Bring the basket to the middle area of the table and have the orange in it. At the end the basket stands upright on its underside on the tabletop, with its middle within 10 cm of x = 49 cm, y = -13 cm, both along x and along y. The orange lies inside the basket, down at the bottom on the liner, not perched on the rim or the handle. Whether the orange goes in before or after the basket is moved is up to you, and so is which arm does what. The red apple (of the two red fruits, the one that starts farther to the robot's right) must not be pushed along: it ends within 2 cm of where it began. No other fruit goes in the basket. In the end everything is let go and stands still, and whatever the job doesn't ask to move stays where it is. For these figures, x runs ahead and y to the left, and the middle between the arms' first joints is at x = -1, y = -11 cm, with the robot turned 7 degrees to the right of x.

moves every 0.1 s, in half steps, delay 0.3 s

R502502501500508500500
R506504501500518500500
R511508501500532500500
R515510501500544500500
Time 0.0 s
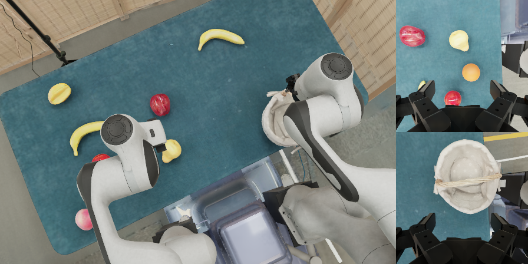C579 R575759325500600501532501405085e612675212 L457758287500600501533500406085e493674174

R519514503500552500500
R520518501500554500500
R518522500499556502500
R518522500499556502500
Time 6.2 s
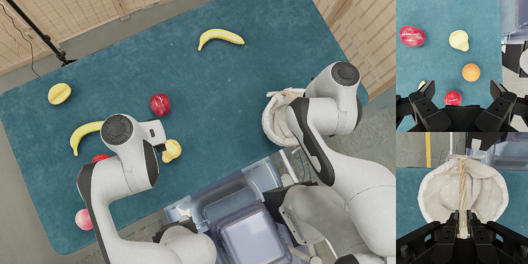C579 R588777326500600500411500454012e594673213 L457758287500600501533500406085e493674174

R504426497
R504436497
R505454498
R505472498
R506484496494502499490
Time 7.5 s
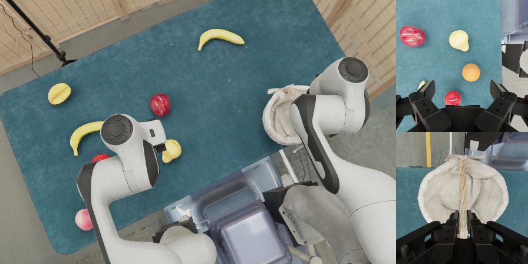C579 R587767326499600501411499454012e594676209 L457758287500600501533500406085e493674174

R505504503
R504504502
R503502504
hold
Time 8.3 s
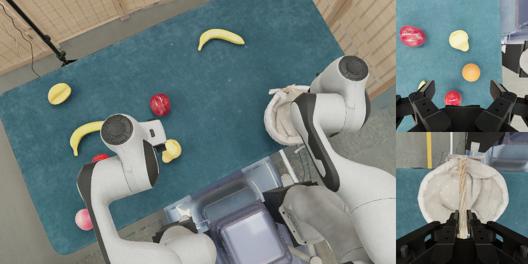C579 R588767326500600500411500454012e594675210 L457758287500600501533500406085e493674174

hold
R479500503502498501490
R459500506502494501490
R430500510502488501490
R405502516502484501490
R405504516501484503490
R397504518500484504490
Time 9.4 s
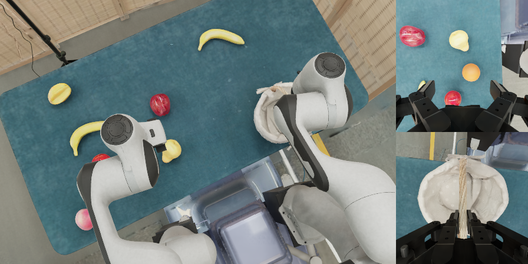C579 R576766328503600500416503446012e595673214 L457758287500600501533500406085e493674174

R393504518501484507490
R389504517501484507490
R387504516500482509490
R393504514498484508490
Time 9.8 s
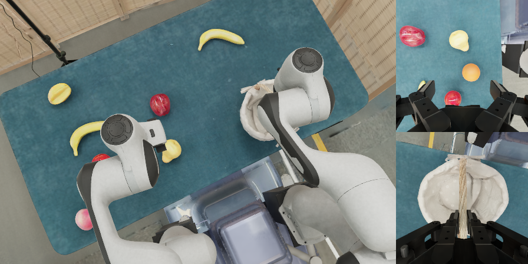C579 R563766331503600500421503438012e595670220 L457758287500600501533500406085e493674174

R390504515498484508490
R387504516498484508490
R393504514499484506490
R393502514499484506490
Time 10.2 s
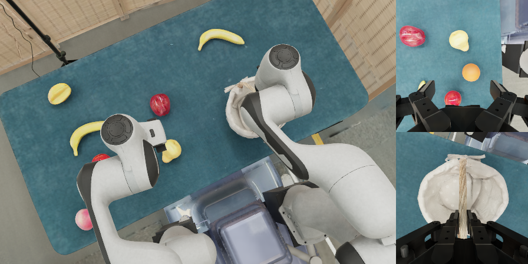C579 R549767333503600501427503431012e593668228 L457758287500600501533500406085e493674174

R392502516500482504490
R398502516501482503490
R397502518499482502490
R395504517499482502490
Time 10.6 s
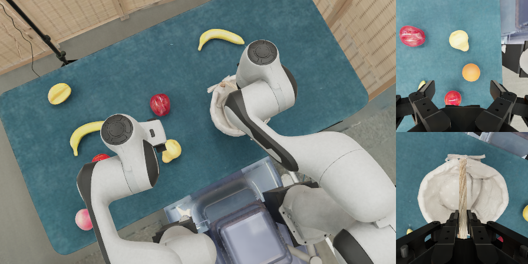C579 R535767336501600500433501426012e591667236 L457758287500600501533500406085e493674174

R401502516499482502490
R413516513499486502490
R430526510501488503490
R445532506501490503490
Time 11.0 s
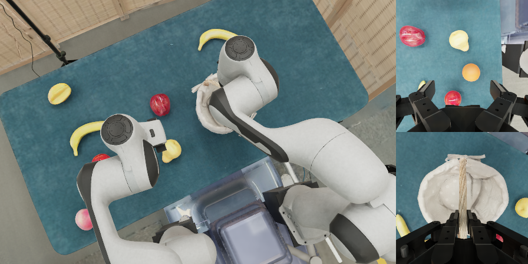C579 R522767338501600500440500420012e589667246 L457758287500600501533500406085e493674174

R459526502502494501490
R472524497
R479520496
R483520494
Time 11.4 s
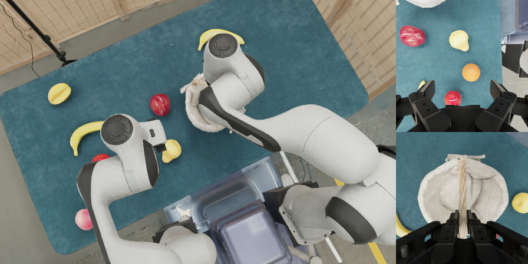C579 R513770340500600499445500417012e587667255 L457758287500600501533500406085e493674174

R486520493
R487516491
R488518492
R489520490
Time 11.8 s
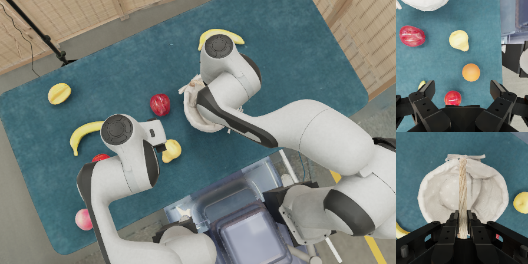C579 R512773341501600499445499417012e587668258 L457758287500600501533500406085e493674174

R489520490
R490516488
R492510489
R493506488
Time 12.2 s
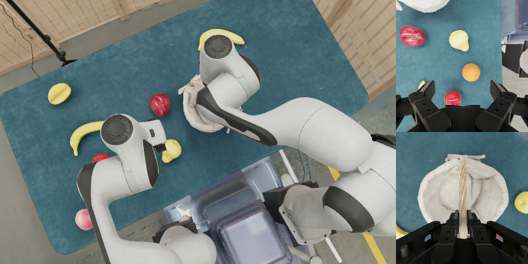C579 R511775341501600499445499417012e586668260 L457758287500600501533500406085e493674174

R493504488
R495504488
R498502490
R501500494
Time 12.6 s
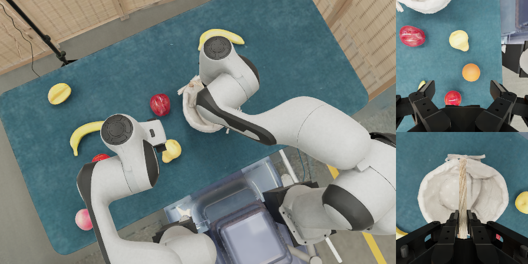C579 R511777341500600499445499416012e586668261 L457758287500600501533500406085e493674174

R503500495
R502500496
hold
hold
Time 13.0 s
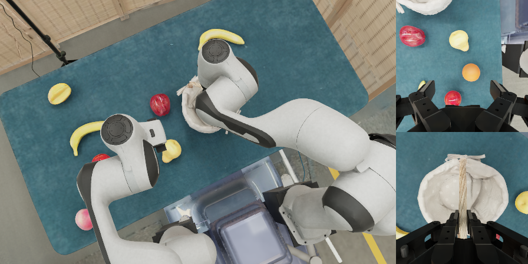C579 R510777340500600500445500416012e586668260 L457758287500600501533500406085e493674174

hold
hold
R501500498497500501536
R501500498497500501536
R501500498497500501536
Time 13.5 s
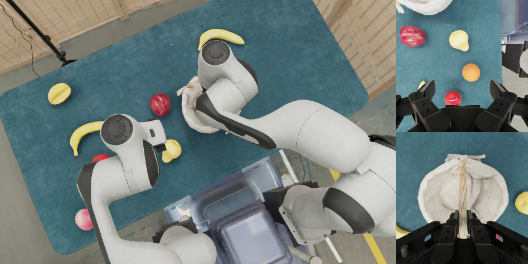C579 R510777340500600501446501416012e586668260 L457758287500600501533500406085e493674174

R500500500499500502525
R500498500499500502514
hold
hold
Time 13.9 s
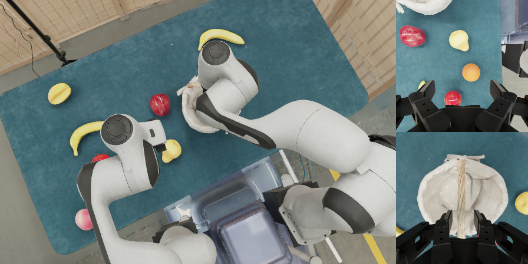C579 R510777340500600500445501416041e586668260 L457758287500600501533500406085e493674174

hold
R503498504
R503498504
R503498504
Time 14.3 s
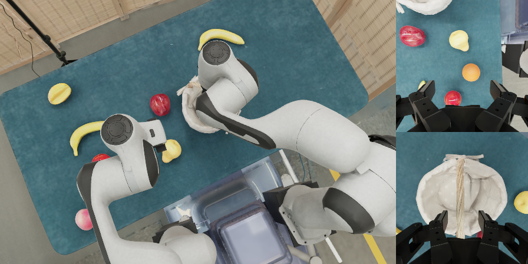C579 R510777339500600500445500416048e586668260 L457758287500600501533500406085e493674174

hold
hold
R502478501500500500537 L496520494
R500456500500500500537 L492538489500498500500
R523442494500500500536 L486566479500496500500
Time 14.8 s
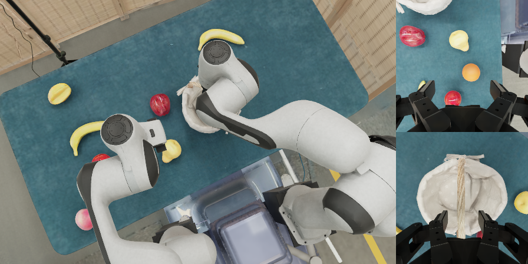C579 R510777340500600500446500416048e586668259 L457758287500600501533500406085e493674174

R546432487499500497523 L480588472
R557438484497500496511 L477590471499494502500
R575456479 L473592469499494502500
R589474473 L470592470
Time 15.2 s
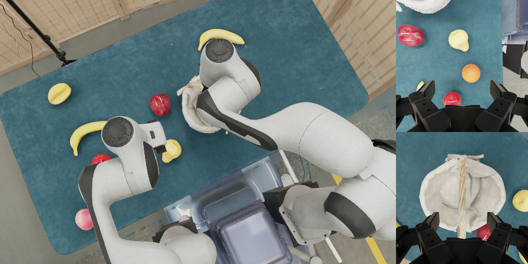C579 R511772340498600501446500416079e587668256 L456762286501600501534501406085e493674174

R596488469 L469592471496496503500
R601492467 L468596471496496503500
R602490466 L468598471
R599488467 L468596471495498502500
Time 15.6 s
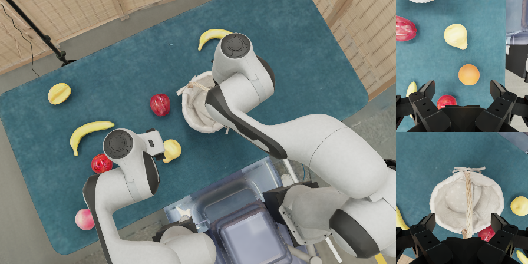C579 R520765339498600500446499416085e590667246 L454775282501600502537502407085e493674175

R599486467 L468598471495498502500
R599486467 L468598471
R595488467 L468596471496498500500
R596488465 L471584472
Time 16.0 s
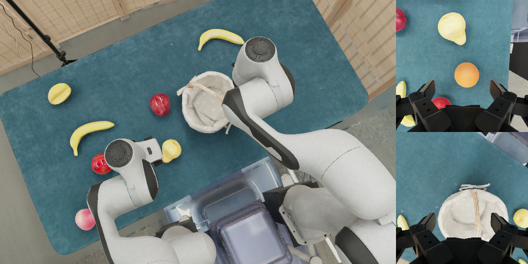C579 R535764336499600500446499416085e593667236 L451787279500600502540502408085e492672179

R596488465 L475574474496498500500
R595488467 L477564480
R592488467 L481546484
R586488471 L484530488
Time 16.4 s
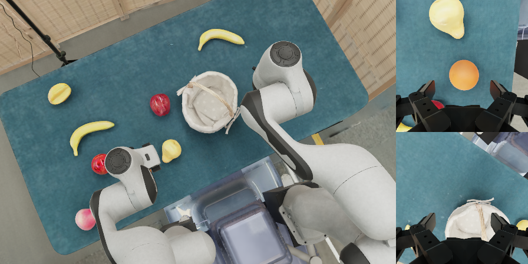C579 R547762333499600501446500416085e596668227 L449798276501600502542502409085e490669186

R576490473 L487520491
R565490477 L488512492
R552494481 L487510494
R546494485499500493500 L487510494
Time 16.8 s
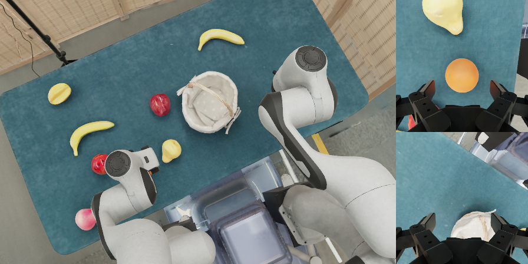C579 R561761329498600500446499416085e598671217 L447804274501600501544501410085e487667192

R543496486499500493500 L490510493
R542496487497498492500 L494510495
R541496489497498492500 L497508496
R540496491498500490500 L498504499
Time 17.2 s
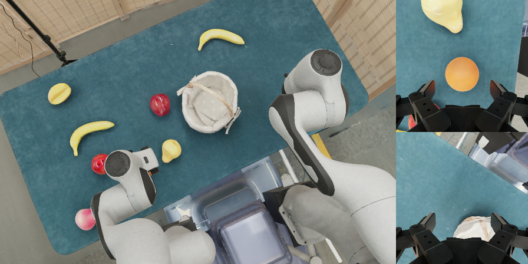C579 R567760327496600501445499416085e599673212 L447805274500600501543501410085e487667193

R540496491498500490500
R538496490498500490500
R534496490497500492500 L499496502
R529496492497500492500 L499496502
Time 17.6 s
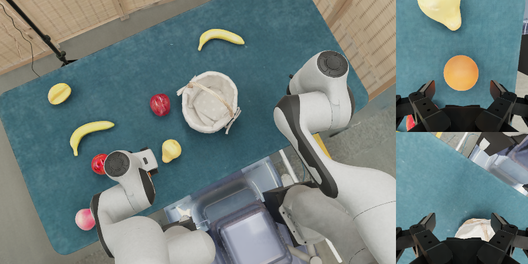C579 R570759326496600501446499416085e600674211 L446806273500600500542500409085e486667194

R524496492497500492500 L499496502
R521496493497500492500 L499496502
R521496493497500492500 L499496502
R516496495499500493500 L499496502
